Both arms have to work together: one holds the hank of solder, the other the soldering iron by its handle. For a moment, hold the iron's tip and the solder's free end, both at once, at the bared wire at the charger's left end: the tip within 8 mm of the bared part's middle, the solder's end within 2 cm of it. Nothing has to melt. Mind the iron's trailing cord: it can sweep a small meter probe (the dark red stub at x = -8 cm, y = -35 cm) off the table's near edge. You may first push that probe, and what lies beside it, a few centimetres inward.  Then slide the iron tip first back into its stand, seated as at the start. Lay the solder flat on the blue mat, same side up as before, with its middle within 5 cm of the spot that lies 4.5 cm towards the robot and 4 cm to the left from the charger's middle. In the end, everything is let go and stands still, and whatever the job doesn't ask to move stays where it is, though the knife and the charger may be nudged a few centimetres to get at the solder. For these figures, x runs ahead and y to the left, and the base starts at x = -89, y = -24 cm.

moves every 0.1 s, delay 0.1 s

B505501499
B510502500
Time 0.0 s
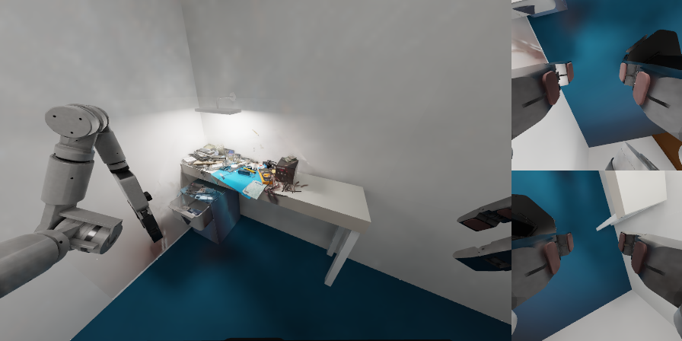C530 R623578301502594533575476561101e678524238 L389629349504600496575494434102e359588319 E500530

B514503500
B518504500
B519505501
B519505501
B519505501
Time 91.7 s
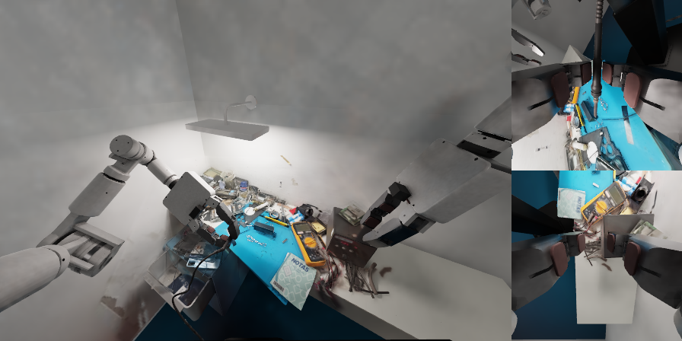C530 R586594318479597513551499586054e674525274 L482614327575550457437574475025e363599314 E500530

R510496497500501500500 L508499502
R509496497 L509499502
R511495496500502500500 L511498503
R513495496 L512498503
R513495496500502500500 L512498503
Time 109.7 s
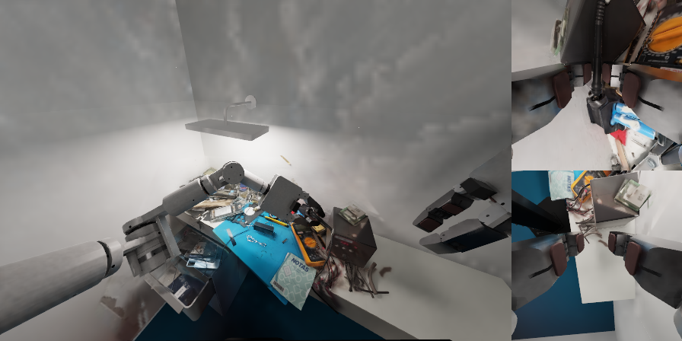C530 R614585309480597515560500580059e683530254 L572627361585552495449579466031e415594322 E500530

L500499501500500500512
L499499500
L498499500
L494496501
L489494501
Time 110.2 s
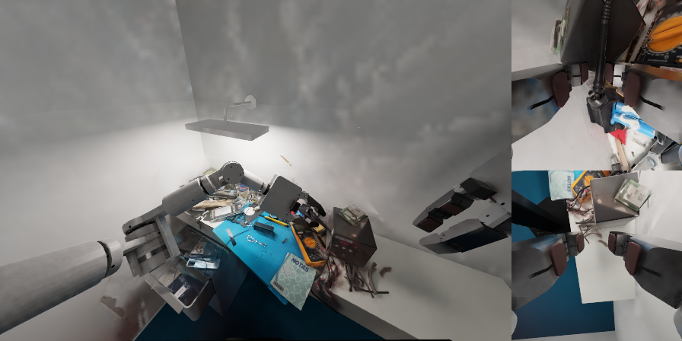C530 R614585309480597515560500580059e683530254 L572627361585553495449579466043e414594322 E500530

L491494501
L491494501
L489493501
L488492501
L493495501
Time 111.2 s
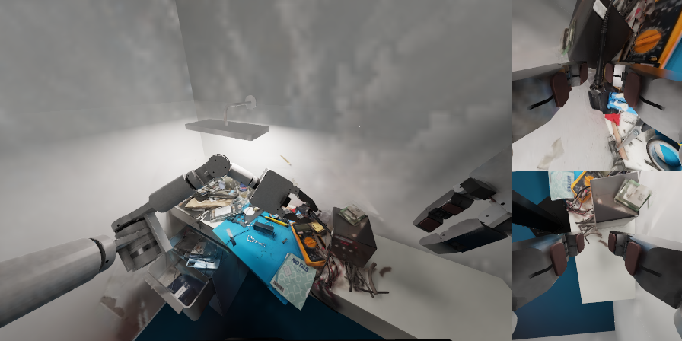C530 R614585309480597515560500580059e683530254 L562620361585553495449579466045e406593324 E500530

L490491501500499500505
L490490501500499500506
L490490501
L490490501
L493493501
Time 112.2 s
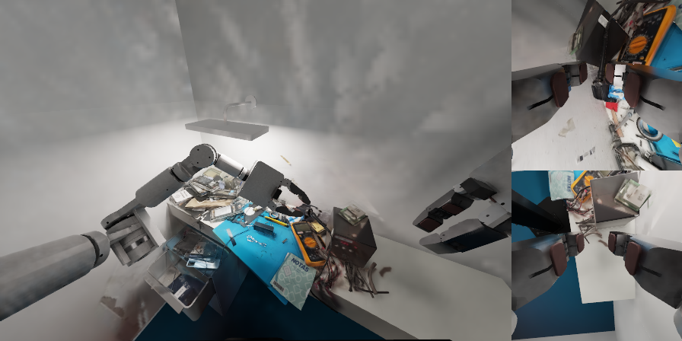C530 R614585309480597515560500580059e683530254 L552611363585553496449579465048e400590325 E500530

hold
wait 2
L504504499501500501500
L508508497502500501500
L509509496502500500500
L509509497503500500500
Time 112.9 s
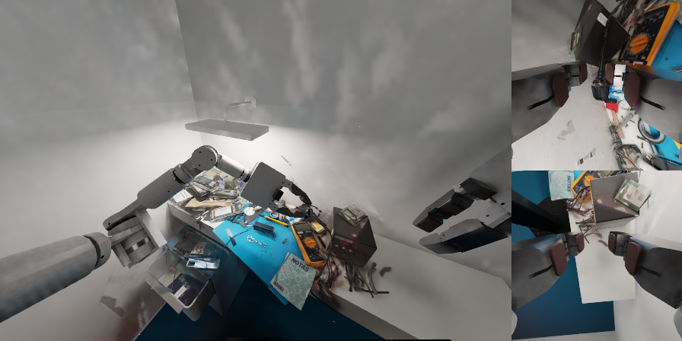C530 R614585309480597515560500580059e683530254 L554613362585553497449579467048e402592325 E500530

L509510497503500501500
L510510496502499501500
L510509497502499500500
L507508497502500500500
L508508497502500501495e509509496
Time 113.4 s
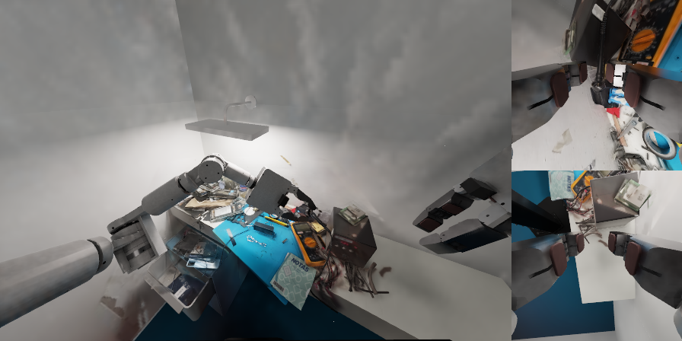C530 R614585309480597515560500580059e683530254 L559618361584554501449580470048e404595323 E500530

L510509498502500501495e511510495
L511508497
L509508497502500500500
L505505498
L505505499
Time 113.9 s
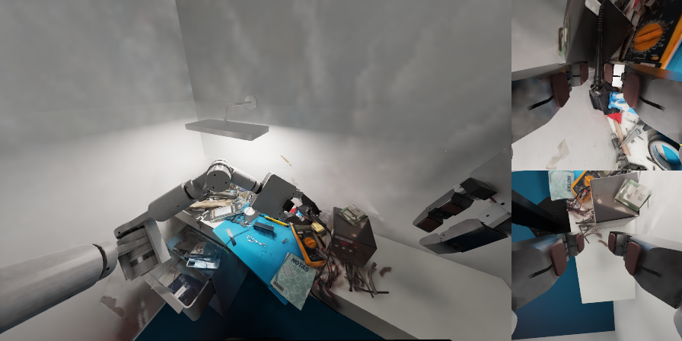C530 R614585309480597515560500580059e683530254 L564623359584555503448581473044e408598322 E500530

L508505500
L508505500
L507505500
L503503499
L503502499e505505497
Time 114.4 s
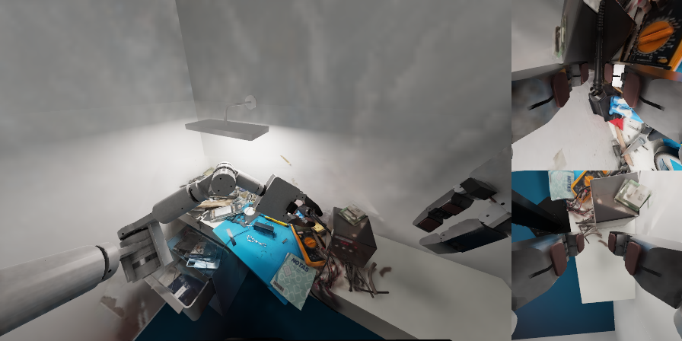C530 R614585309480597515560500580059e683530254 L567624359584555503448581473044e411599321 E500530

L505503501e507505497
L506502500
L505503500
L504503500
L504502500
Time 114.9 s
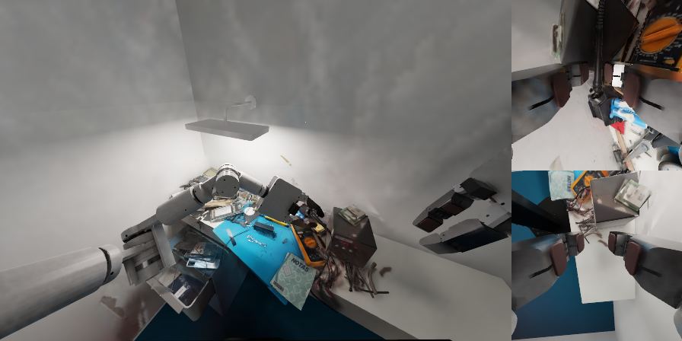C530 R613585309480597515560500580059e683530254 L570626359584554503448581473044e413600320 E500530

L504502500
L502501500
L502501500
L502502500
L502502500
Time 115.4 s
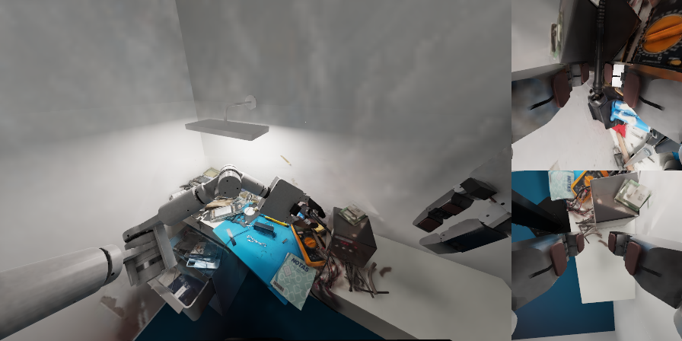C530 R613585309480597515560500580059e683530254 L571627359584554503448581473042e414600320 E500530

L502501500
L502501500
L502501500
L502501500
L502501500
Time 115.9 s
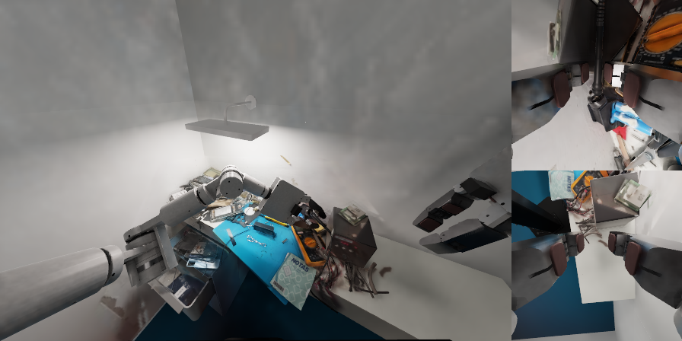C530 R613585309480597515560500580059e683530254 L572628359584554503448581473043e415600320 E500530

L502501500
L502501500
L502501500
L502501500
L502501500
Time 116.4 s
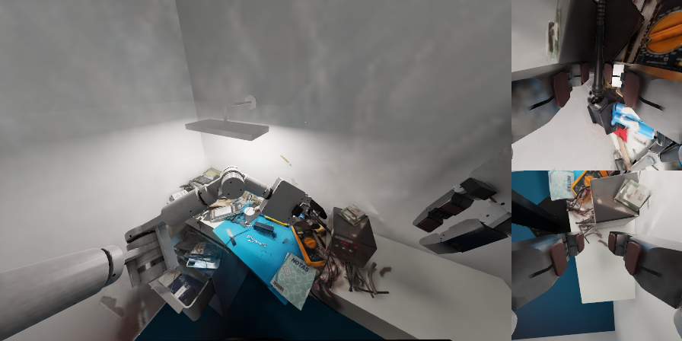C530 R613585309480597515560500580059e683530254 L573628359584554503448581473042e416601319 E500530

hold
hold
hold
hold
hold
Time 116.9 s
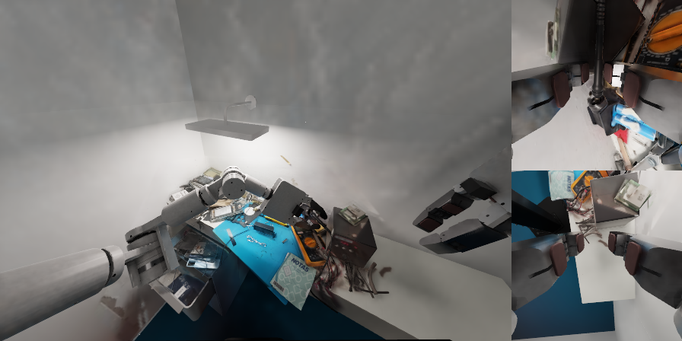C530 R613585309480597515560500580059e683530254 L573628359584554503448581473041e416601319 E500530

hold
hold
hold
hold
hold
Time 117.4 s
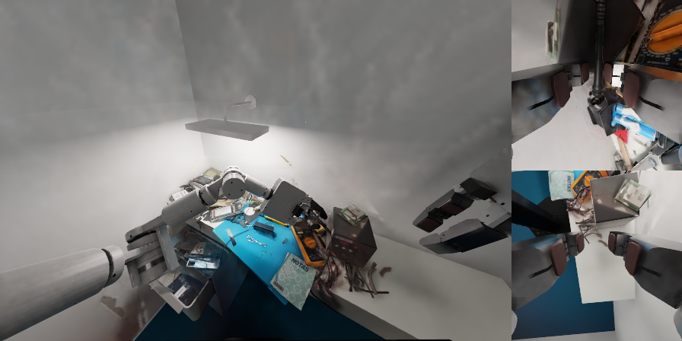C530 R613585309480597515560500580059e683530254 L573628359584554503448581473041e416601319 E500530

hold
hold
hold
L500501500501499500500
L501501500
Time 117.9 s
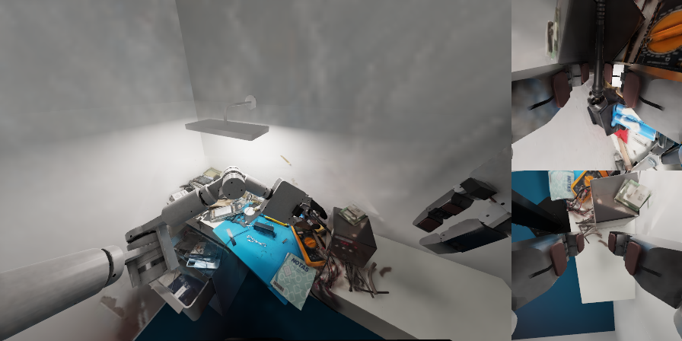C530 R613585309480597515560500580059e683530254 L574629360584555504448581473040e416601319 E500530

L500502500
L500502501500498500500
L500501501500498500484
L500501500500500500483
hold
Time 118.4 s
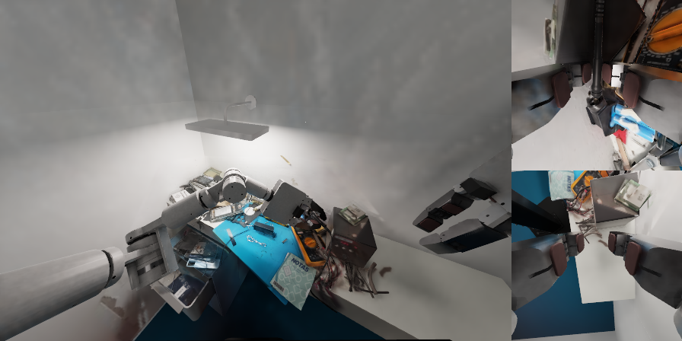C530 R613585309480597515560500580059e683530254 L574629359584555504448581472025e416602319 E500530

hold
hold
L500499500
hold
L500498500
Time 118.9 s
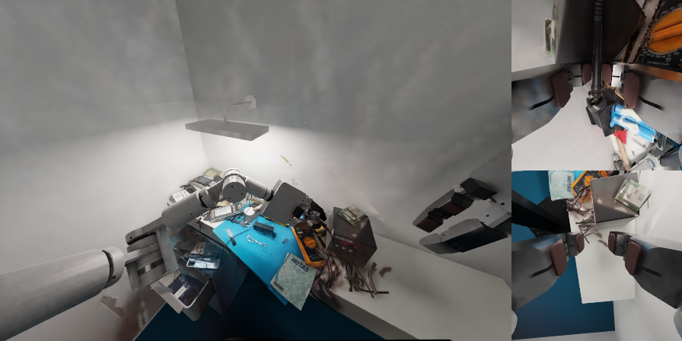C530 R613585309480597515560500580059e683530254 L574629360584555504449581472025e416602319 E500530

L499497500498500500500
L499496500496501499500
L499495501495501499500
L498495501495501499500
L499494501495502499500
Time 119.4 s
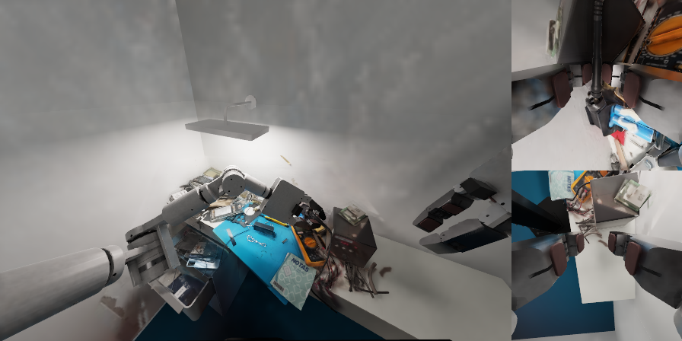C530 R613585309480597515560500580059e683530254 L573628359584554499449580467025e416599320 E500530

L499495501495501499500
L499494501496501499500e497487506
L499497501e495487506
L498500503
L499501503499500500500
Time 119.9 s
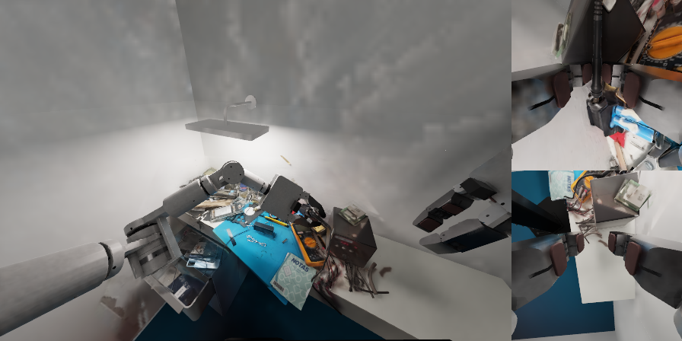C530 R613585309480597515560500580059e683530254 L572626360585552494449578464025e416595322 E500530

L500500502
L500500503
L500500502
L500501502
L500501502e496495503
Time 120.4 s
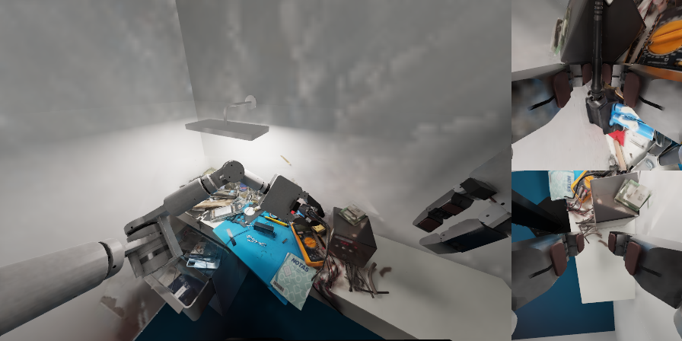C530 R613585309480597515560500580059e683530254 L572627361585552494449578463025e416594322 E500530

Le496495503
hold
hold
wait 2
L500500501
L500500502
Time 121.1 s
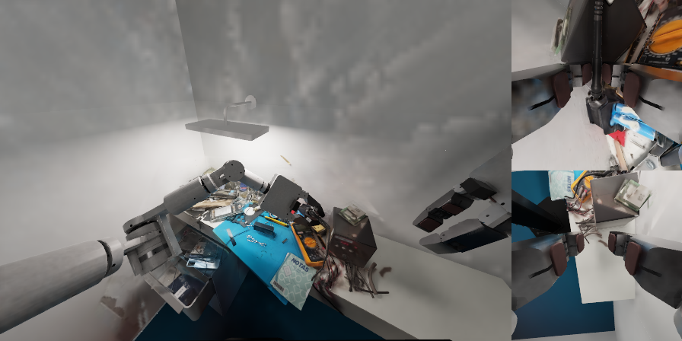C530 R613585309480597515560500580059e683530254 L572627362585552494449578463025e416593322 E500530

L499501502
L499501502
L500501501501500500500
L500502501502500500500
L500502501503500501500
